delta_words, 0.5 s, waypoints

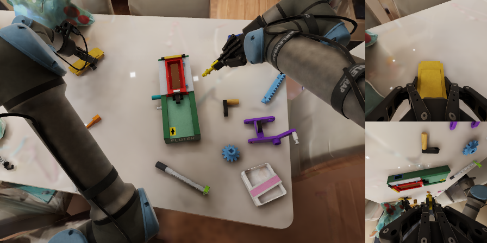R 66 552 488, -76 64 -16, 5 -18 -98, 11. L -482 746 744, 35 87 35, 75 -3 -66, 71. Camera 758, -7 88 46, 100 8 0

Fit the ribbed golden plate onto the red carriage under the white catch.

R right 0 close 10 L up 1 away 1 tipaway 0 close 40
